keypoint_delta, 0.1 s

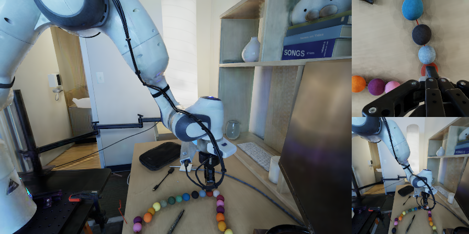R 109 440 537, 0 100 0, 8 0 100, 0. Camera 456, -1 28 96, 100 3 0

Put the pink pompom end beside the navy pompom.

R502474502499500479502500519
